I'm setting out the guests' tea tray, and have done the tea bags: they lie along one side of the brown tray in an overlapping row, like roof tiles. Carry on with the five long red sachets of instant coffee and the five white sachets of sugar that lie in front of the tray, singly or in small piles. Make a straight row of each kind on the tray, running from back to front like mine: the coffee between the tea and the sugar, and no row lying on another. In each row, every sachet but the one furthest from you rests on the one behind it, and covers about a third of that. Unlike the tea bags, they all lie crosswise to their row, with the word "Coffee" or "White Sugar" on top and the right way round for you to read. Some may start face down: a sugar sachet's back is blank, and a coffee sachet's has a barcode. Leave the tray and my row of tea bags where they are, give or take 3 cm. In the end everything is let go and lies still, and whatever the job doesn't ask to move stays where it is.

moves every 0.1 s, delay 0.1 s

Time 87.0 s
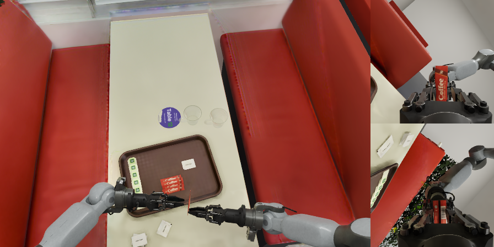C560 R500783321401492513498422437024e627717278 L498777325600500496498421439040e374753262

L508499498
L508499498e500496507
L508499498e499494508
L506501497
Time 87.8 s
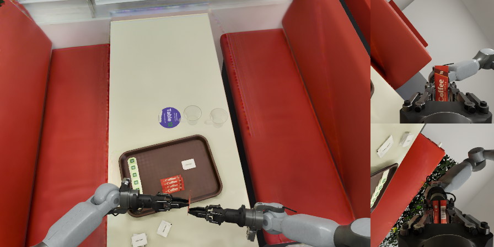C560 R500783321401492513498423437024e627717278 L502777324600499496497421439028e375752265

L502500499500500500492e499496503
L501500499500500500492
L501500498500500500492
hold
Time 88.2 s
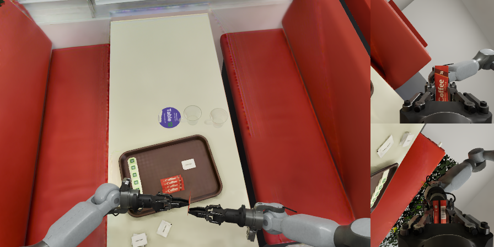C560 R501783321401492513498423437024e627717278 L503777325600499496497420439025e375751265

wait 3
R500500500500500500514
R500500500500500500512
R500500501500500500510
L499500503
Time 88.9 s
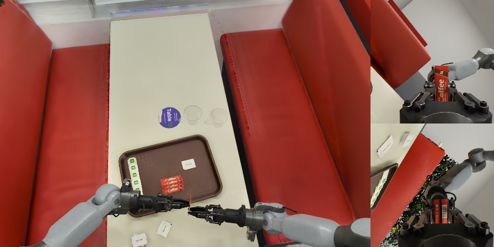C560 R501783321401492513498423437034e627717278 L503778324600499496497420440025e375751265

L499500503
L499500502
hold
R515501498 L485499503500500500476
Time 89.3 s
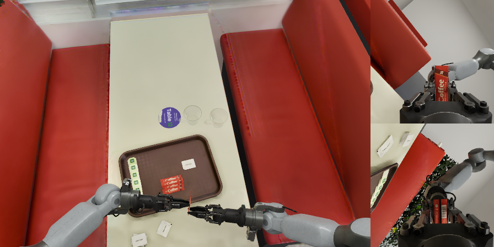C560 R500783321401492513498423437035e627717278 L503778324600499496497420440025e374751265

R530502495 L470498505
R526504498 L475501507
R523505501499501492500 L485506508505499508490
R526505499498500485500 L487509507509499514490
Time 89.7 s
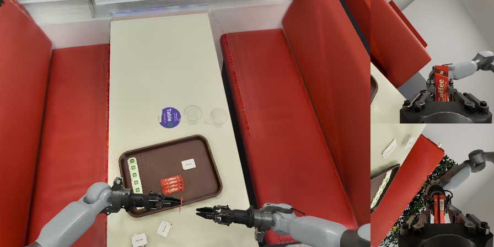C560 R509784320401495512496422437035e630715273 L495778325600501496498421439025e372747264

R531502504499501483500 L487510511510498516490e489475501
R531502505499501483500 L492513510510499517490e492478504
R530503507499501483500 L495516509510500517490
R529503508499501483500 L497515509510500516490
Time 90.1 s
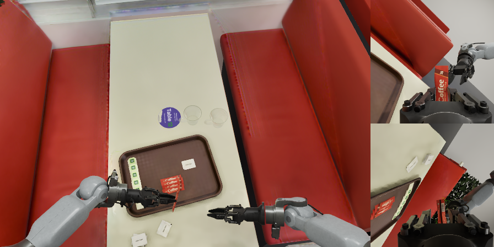C560 R521788320403521511477423440035e636707260 L490783330597526500518432428025e369740264

R527503509500501483500 L497516509510500516490
R527504510500501483500 L497516509510501516490
R526505510499501483500 L498516509510501517490e501488513
R525506510499501483500 L500515508509501517490e502487516
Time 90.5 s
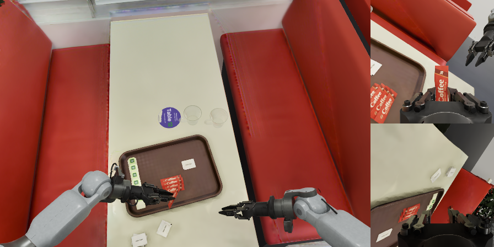C560 R533792323412546510457431442035e638704250 L488791336587548506533450420025e369737267

R524506510499500483500 L500516507509502517490
R524506510499500483500 L501517508509503516490
R524507511499499483500 L501517507509503516490
R523507510499499483500e495478515 L500517508509503517490
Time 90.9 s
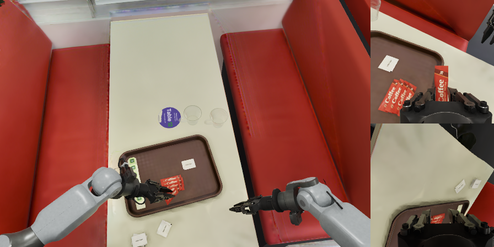C560 R545796327427568509440443444035e638701249 L487798340573568512542471414025e371732275

R524509512499499482500e492472520 L500517507508503518490e513453538
R526510510498499481500 L499518507508503518490e519451540
R525510511498499481500 L498519507508504518490
R525511510498499481500 L497519507507504519490
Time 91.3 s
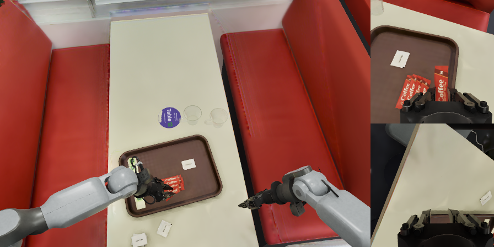C560 R555799331447584507427459445035e634692257 L487805345554582519543493410025e377716290

R526512510498499481500 L498519506507504519490e540454540
R526512509497499481500e468458538 L496519508507504519490
R527512509497499481500e463460540 L495520507506504519490
R528512511497499480500 L496520508506503519490e560464532
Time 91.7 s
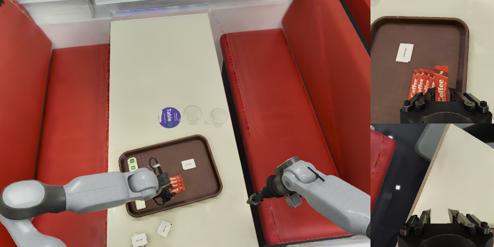C560 R565804336470595505419477447035e624676270 L486812348532592525538512408025e394700306

R525512510497499481500 L496519506506503518490e562469527
R519512507498499485500e460478534 L495516505505503515490
R516510504498499488500e461479529 L496513504504502512490
R512506501498499492500 L497507503502501507490e532485507
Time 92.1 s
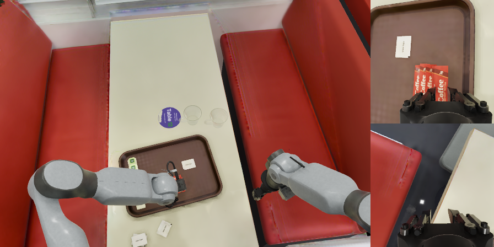C560 R574807340492600503415495447035e610666282 L486819350511594531530527408025e415690317

R505503500499499497500 L498507501501501504490e527486504
R502503498e480488508 L496508503501500503490
R502502498e475484510 L497510500501501503490
R505499499 L497509500501500503490e525491502
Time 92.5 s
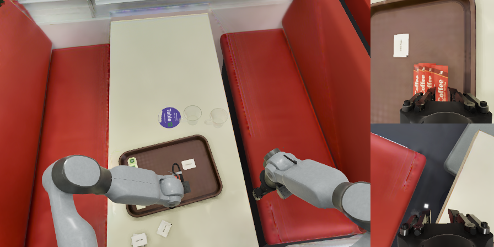C560 R575808340496600501416497447035e602662287 L486821350506594533527530408025e426686319

R503500500 L498508499e529486501
Re476487508 L497504503501501503490
Re468483511 L496505502
R505499500 L498506500501500502490
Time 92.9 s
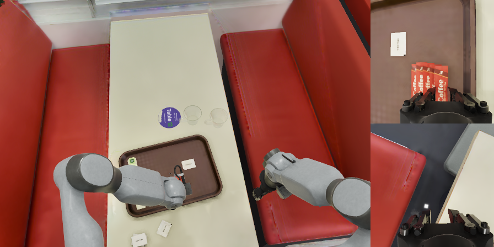C560 R575808340496600501416497446035e597659289 L486824350503594533525531408025e434683320

L497506500e515497501
Re481491505 L498504499e513495500
Re481491505 L498500502
R502499500 L498500501
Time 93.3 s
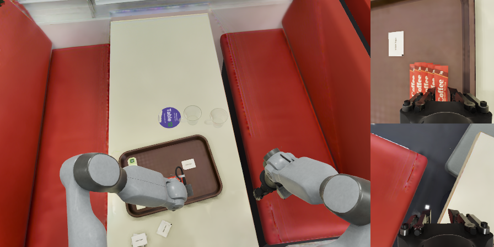C560 R576808340497600501416498446035e591657290 L485826350502594534524532409025e437683320

hold
hold
hold
hold
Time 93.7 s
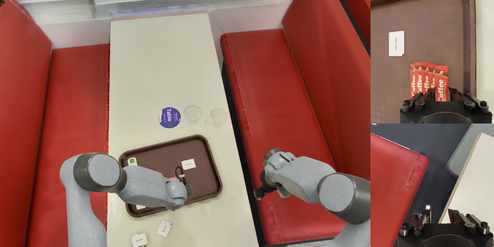C560 R576808340497600501416498446035e589656291 L485826350502594534525532409025e437683320

hold
hold
hold
L500500500500500501514
L500500500500500501512
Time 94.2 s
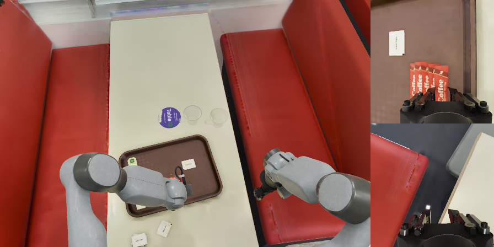C560 R576808340497600501416498446035e589655291 L485826350501594534525532409025e437682320

L501500500500501500510
hold
hold
hold
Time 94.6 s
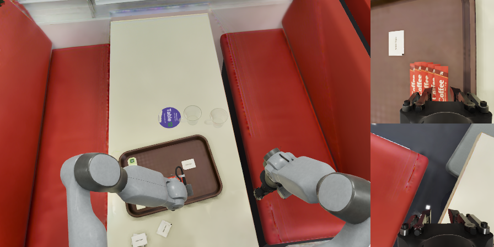C560 R576808340497600501416498446035e589655291 L485826350501594534524532408035e437682320

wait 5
L500487500498500498500
L500474500497500495500
L489469489497500493522
L479471473496500493522
L473482466495500494514e470472479
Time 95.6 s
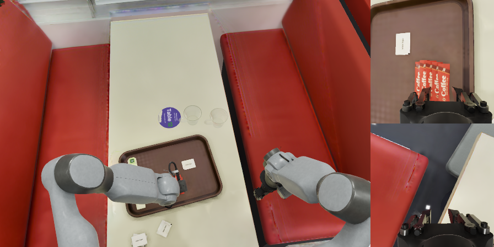C560 R576808340497600501416498446035e589655291 L482816347509595530526527407049e428674315

L476490469496500495500e479477482
L474494471497500496500
L476496471497500496500
L476497470496500496500e476489483
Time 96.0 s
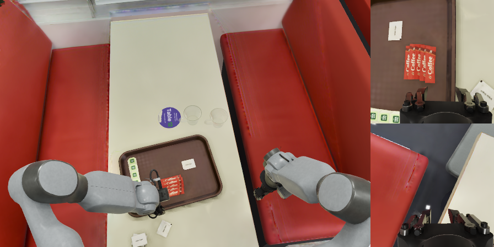C560 R576808340497600501416498446035e589655291 L473811335517595525528520406057e416666307

L477497471496500495500e476490481
L475498472496500496500
L475499470496500496500
L476499471497500495500
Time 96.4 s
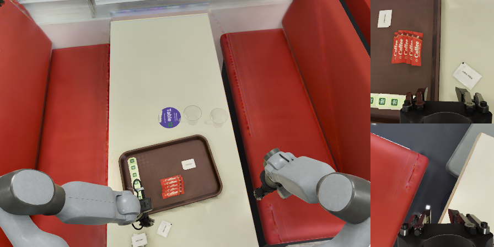C560 R576808340497600501416498446035e589655291 L463810324524595520529513405057e405663299

L476500471496500495500
L476501471496499496500
L478501475497499496500e470504474
L486501482498500497500e476506480
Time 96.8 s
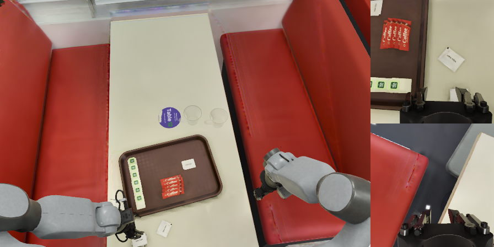C560 R576808340497600501416498446035e589655291 L454810312530594516529507405057e394662289

L489503487498499498500
L490505488498500498500
L490505488498500498500
L491504491e483509486
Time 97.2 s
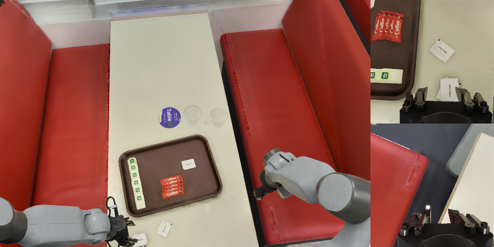C560 R576808340497600501416498446035e589655291 L450812306534593514529503404057e387664283

L493503493499499499500e481511485
L495502494
L495502495
L496502495499500499500
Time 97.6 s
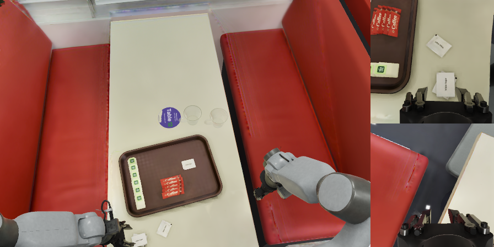C560 R576808340497600501416498446035e589655291 L447813304535593513530502404057e382667278

L497502496e488508489
L495502497e486509487
L496501498500500499500
L497501498
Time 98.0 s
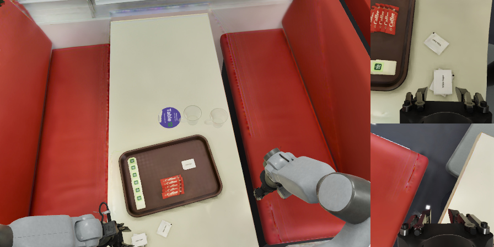C560 R576808340497600501416498446035e589655291 L446814302536592512529501404057e379669275

hold
hold
hold
L506509502
L512516503
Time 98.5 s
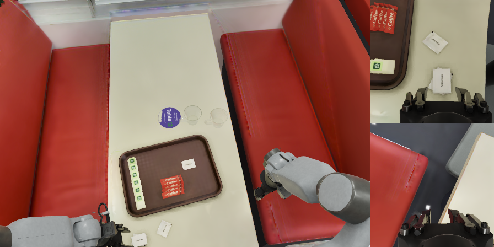C560 R576808340497600501416498446035e589655291 L446814301537592512529501404057e378670275

L513516501
L511513502e494522508
L509510501500500499500e494520505
L505505502
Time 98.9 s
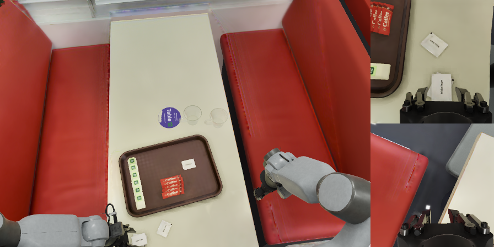C560 R576808340497600501416498446035e589655291 L450820302537592512529500404057e377677281

L501505501
L501507501
L501507500
L500506501
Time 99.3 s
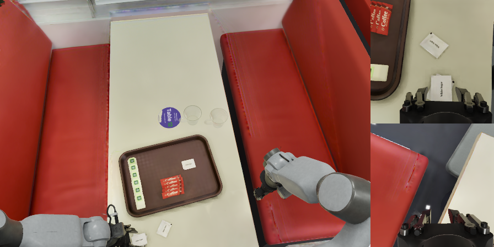C560 R576808340497600501416498446035e589655291 L451823302538592512529500404057e377681282

L500506501e497509500
L500506501e496509500
L500505500
L500503501
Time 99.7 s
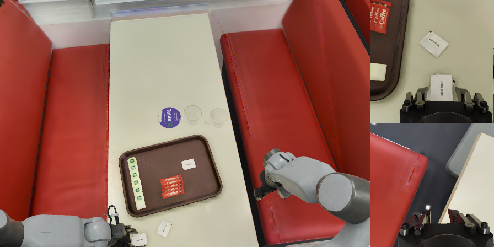C560 R576808340497600501416498446035e589655291 L451825302538592512529500404057e376683283

L500501501500500500477
L500500501500501500477
L501500501500501500485
L500500501500500500493
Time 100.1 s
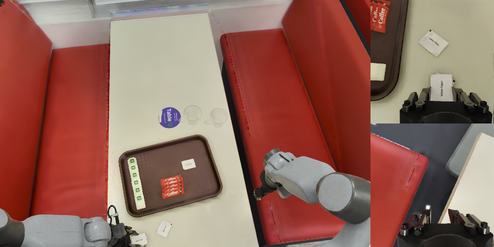C560 R576808340497600501416498446035e589655291 L451825302538592511529500404042e376684283

L500500501500500500493
L500500500500500500493
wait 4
L500486500501500501460
L500472500
L510473510502501500490
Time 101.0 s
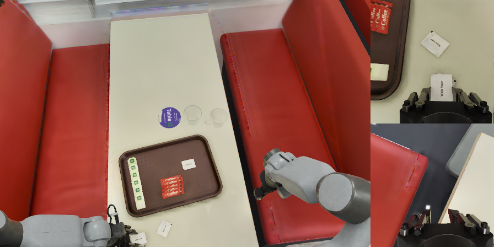C560 R576808340497600501416498446035e589655291 L451822303537592512529501404042e376682282

L517482521503501500490e504495503
L520484526503501500490e509497511
L521489528502500500490
L521494530503501501490
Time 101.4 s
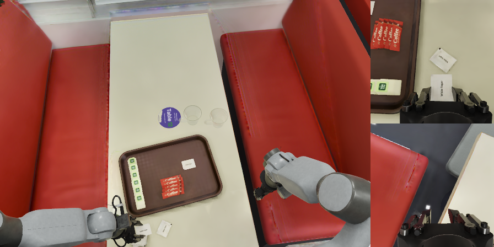C560 R576808340497600501416498446035e589655291 L457814311537592515528504404042e378678282

L521496531503501501490
L513497520
L513498521502500501490
L517500525e522497521
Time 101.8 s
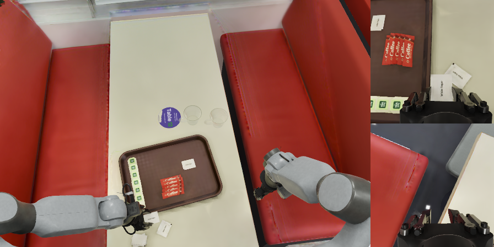C560 R576808340497600501416498446035e589655291 L464812321536592517528507404042e385677291

L522498531503501500490e526496523
L513499521
L513500520
L518500526501500501490
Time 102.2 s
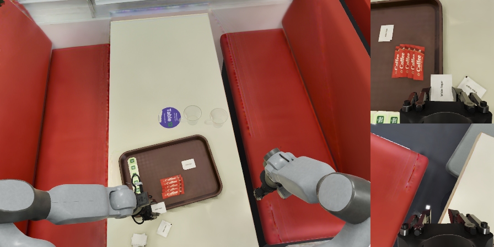C560 R576808340497600501416498446035e589655291 L471812331536591519527509404042e393676298

L522499532503501501490
L514500521
L513501520502500500490
L518501525e524500515
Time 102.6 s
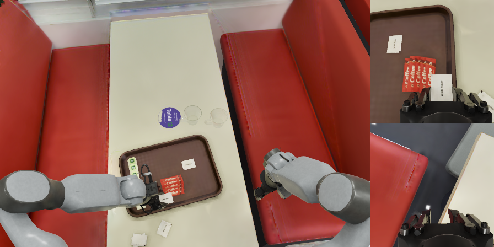C560 R576808340497600501416498446035e589655291 L478812340536591521526512404042e400677304

L522501531502500501490e528500516
L513500522
L513501520502500501490
L517503525
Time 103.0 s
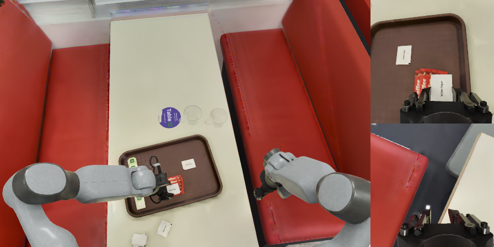C560 R576808340497600501416498446035e589655291 L485812350535591523526514405042e408678310

L522502531502501500490
L513502522
L513503521502500500490
L518505525502500501490e524506510
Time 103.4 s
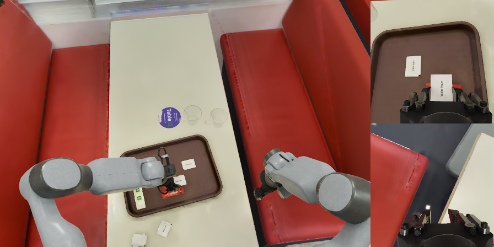C560 R576808340497600501416498446035e589655291 L491813360534591525525517405042e416680314

L522504530e527509511
L514502521502500500490
L511507520
L513512519502500501490
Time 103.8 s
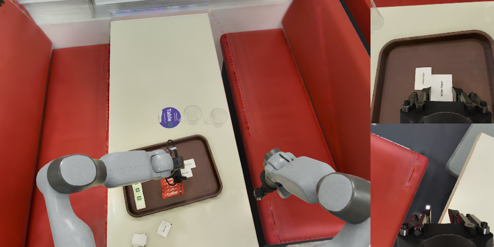C560 R576808340497600501416498446035e589655291 L498815369534590527525519405042e424683318

L514511520
L511509517
L508506513501500500490
L504508507e498514503
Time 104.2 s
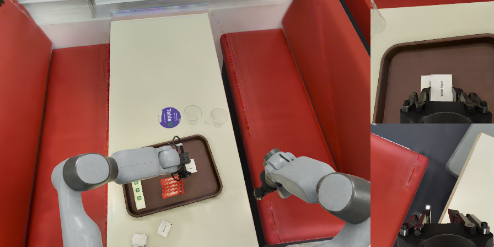C560 R576808340497600501416498446035e589655291 L503819376533590528525521405042e430689321

L501509502501500500490e494514502
L498510500
L499507501
L499506502
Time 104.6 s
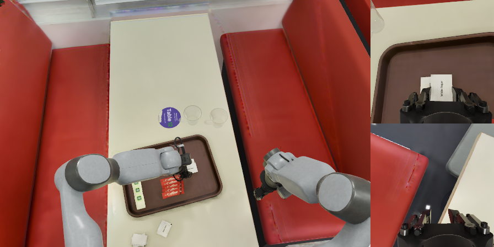C560 R576808340497600501416498446035e589655291 L504823377533590529525521405042e429693322

L500505501501501500490
L500506500
L499507500
L498505500e495508500
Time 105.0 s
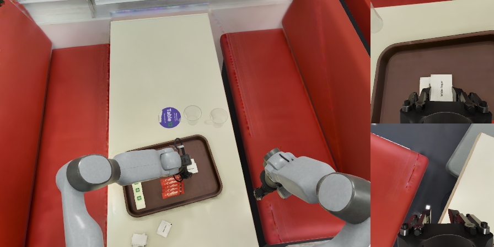C560 R576808340497600501416498446035e589655291 L504825377534589529524522405042e430694322

L498502501e495506500
hold
hold
hold
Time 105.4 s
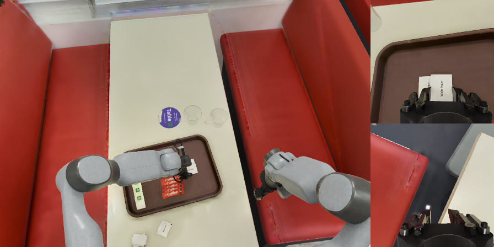C560 R576808340497600501416498446035e589655291 L504826377533590529524522405042e429696322

L499500501500499500514
L499500501500499500512
L500500500500500500510
hold
hold
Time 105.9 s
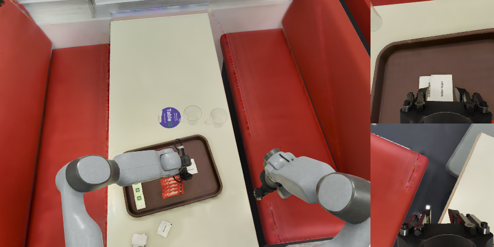C560 R576808340497600501416498446035e589655291 L504826377533590530524522406053e428696322

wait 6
L499487500499495500500
L499474500497489499500
L498471489496488498505
L492478476496489499505
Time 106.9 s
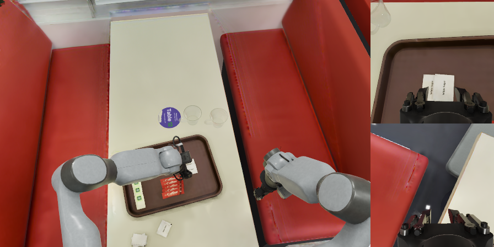C560 R576808340497600501416498446035e589655291 L502820376530590530534519408054e426693321

L490485471496491499500
L491489469497492498500e491479492
L488493467497491499500e494477492
L485496466497491500500
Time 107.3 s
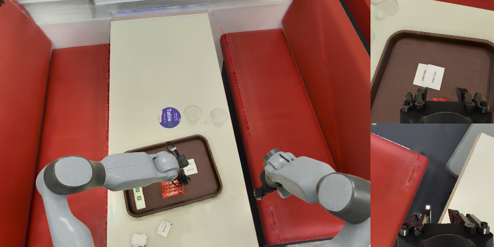C560 R576808340497600501416498446035e589655291 L498814366528591531549514414057e419687318

L485497465496491499500
L486497464496490499500e491486492
L488497466497490499500e495484493
L485499466497491500500
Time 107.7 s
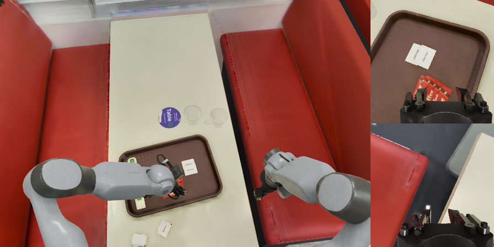C560 R576808340497600501416498446035e589655291 L493812352524592530562510422057e415682314

L484500464497490499500
L485500465497491499500
L486501464497491499500
L485501465497490499500
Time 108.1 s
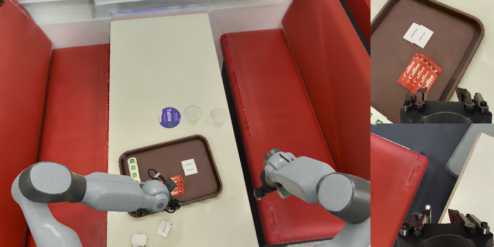C560 R576808340497600501416498446035e589655291 L487812339521593531573506432057e409680311

L485502464496490499500
L486502465497490499500
L486503465498490500500
L486504466497491500500
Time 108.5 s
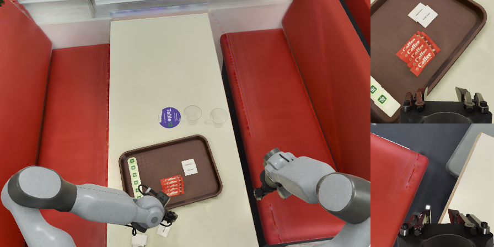C560 R576808340497600501416498446035e589655291 L481812326517593531583503444057e404681308

L491503477497495499500
L493504483498495499500
L493505484499494500500
L493506482498495500500
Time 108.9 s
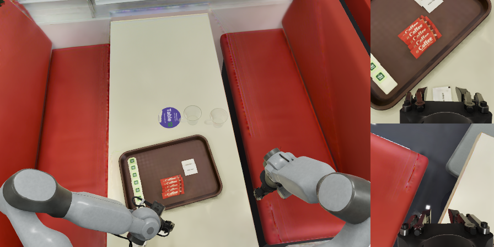C560 R576808340497600501416498446035e589655291 L478813317516594531588501452057e400683307

L494505486499496500500
L494505489499497500500
L496504489
L497503492499498500500
